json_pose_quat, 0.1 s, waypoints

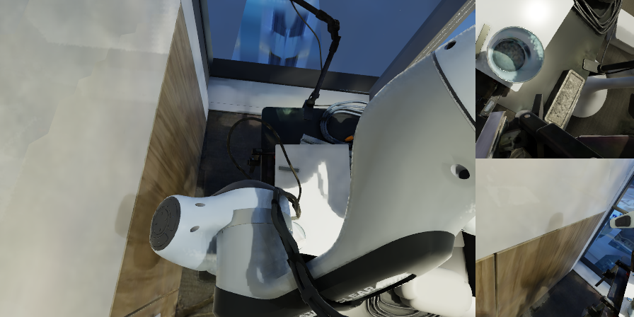R 291 201 184, -57 17 -81, -46 75 48, 87. Camera 391 173 838, 2 -30 -95, -100 -8 0
{"arm": {"position": [0.291, 0.201, 0.184], "rotation": [0.254, 0.306, -0.900, -0.179], "gripper": 0.087}}

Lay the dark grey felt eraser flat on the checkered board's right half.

{"arm": {"position": [0.296, 0.260, 0.130], "rotation": [0.256, 0.092, -0.962, -0.030], "gripper": 0.079}}
